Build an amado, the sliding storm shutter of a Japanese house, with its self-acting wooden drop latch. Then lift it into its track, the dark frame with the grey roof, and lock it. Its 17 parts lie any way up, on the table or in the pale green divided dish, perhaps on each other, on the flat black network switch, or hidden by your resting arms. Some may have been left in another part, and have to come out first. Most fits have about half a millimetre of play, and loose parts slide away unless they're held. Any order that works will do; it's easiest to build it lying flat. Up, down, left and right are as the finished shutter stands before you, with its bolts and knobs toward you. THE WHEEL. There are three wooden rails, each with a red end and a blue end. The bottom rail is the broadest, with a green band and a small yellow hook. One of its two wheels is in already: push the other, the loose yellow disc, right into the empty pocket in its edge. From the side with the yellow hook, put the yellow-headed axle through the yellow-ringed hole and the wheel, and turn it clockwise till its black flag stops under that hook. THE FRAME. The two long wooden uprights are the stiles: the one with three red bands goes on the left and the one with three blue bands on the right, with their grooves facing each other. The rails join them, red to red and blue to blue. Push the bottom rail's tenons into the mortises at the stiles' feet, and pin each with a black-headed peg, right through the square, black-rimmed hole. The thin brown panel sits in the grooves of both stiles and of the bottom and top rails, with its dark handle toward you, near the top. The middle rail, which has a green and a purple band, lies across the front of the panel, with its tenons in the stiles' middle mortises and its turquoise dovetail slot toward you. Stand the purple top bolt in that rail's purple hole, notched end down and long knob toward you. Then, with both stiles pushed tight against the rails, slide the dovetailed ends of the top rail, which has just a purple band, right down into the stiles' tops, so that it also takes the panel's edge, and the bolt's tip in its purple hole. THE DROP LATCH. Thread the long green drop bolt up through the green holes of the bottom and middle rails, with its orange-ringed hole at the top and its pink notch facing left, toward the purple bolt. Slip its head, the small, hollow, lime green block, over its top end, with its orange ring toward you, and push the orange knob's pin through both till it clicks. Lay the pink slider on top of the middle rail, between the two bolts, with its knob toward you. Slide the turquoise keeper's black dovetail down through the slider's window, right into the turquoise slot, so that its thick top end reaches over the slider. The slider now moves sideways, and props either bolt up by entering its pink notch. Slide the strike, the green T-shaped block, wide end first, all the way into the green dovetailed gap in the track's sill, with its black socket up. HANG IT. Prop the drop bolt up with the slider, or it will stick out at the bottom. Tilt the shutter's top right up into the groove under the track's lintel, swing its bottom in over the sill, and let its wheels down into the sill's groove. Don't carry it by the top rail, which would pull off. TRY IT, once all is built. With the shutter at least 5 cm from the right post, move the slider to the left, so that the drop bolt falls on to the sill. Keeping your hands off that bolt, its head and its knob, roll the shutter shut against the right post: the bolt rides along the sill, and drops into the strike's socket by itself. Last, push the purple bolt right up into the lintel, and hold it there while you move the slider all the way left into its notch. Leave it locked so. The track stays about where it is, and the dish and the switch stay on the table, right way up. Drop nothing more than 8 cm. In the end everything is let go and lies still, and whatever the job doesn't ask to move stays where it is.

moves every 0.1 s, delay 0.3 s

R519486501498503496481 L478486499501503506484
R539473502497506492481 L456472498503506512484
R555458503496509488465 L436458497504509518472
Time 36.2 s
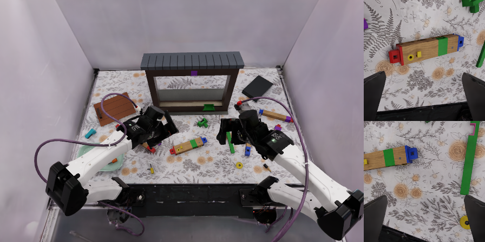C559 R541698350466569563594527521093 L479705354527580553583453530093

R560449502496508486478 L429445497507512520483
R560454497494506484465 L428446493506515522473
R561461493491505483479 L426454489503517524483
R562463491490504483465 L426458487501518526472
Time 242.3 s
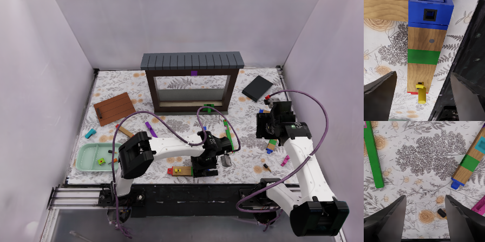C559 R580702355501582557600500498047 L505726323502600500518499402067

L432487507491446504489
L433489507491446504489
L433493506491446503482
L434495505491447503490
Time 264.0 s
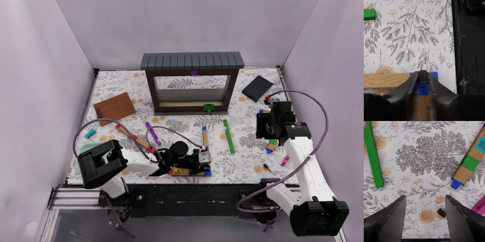C559 R579702355501582557600500498047 L525724322593537501502499400012

L498503499
L498503499
L498503499
L498503499
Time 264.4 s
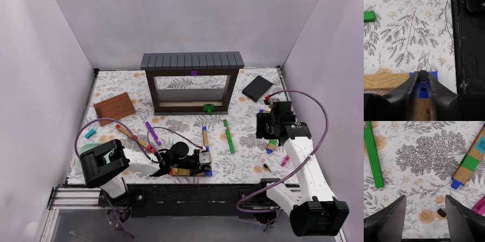C559 R579702355501582557600500498047 L525724322593536501502499400012

L498503499
L498503499
L498503499
L498502499
L498503499
L498502499
L499502499
L498502499
L498502499
L498502499
L499502499
L499502499
L499502499
L499502499
L498502499
L499502499
L501503499
L504504500500498501490
L504504500
L503503500
L503503500
L502503500
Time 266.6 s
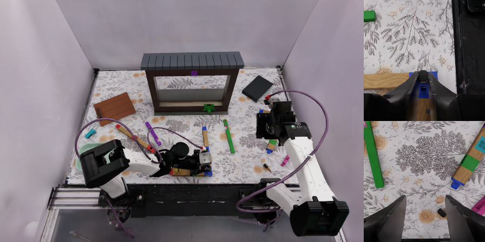C559 R579702355501582557600500498047 L526724322593537503503500400012

L503500501
L508487504502500494490
L508487504502500494490
L508487504502500494490
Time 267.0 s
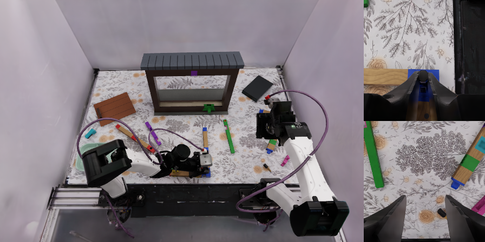C559 R579702355501582557600500498047 L524728321591542503504497400012

L508487504502500495490
L508487504502500495490
L508487504502500495490
L508487504502500495490
L508487504502500495490
L507488503502500495490
L507488503502500495490
L507489503502501496490
L505491502502501497490
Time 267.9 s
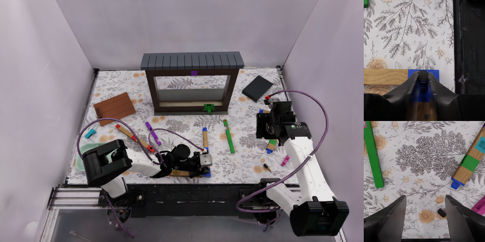C559 R579702355501582557600500498047 L524728321591541503504497400012

L504494502
L502496500
hold
hold
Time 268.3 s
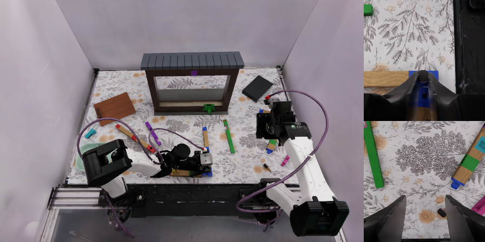C559 R579702355501582557600500498047 L526726321592538503504498400012

hold
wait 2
L500503499
L500505499500499501490
L500508499
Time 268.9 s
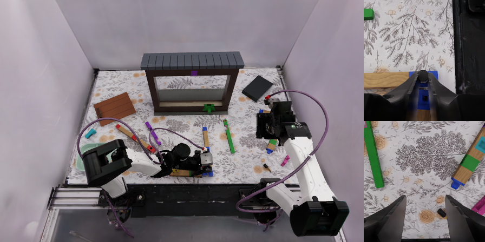C559 R579702355501582557600500498047 L526725321593537503504499400012

L500510500
L499510500
L498508500
L498506499
